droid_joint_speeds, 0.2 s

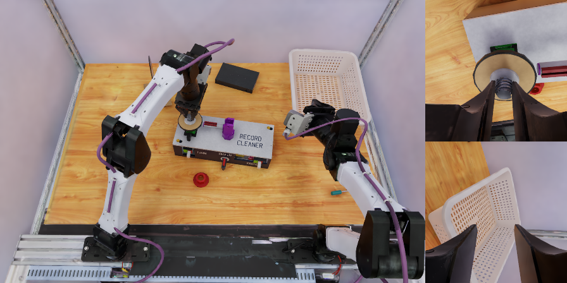R joints -1 67 35 15 -22 -74, 389 -278 207, 88 37 -29, 40 -26 88, 45. L joints -29 127 129 -78 -3 -10, 395 94 166, 24 -7 -97, -31 -95 -1, 20. Camera -171 17 974, 50 1 -87, 1 -100 0

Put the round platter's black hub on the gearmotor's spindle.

[0.00, 0.00, 0.00, 0.00, 0.00, 0.00, 0.47, 0.01, 0.01, 0.01, -0.02, 0.08, 0.32, 1.00]
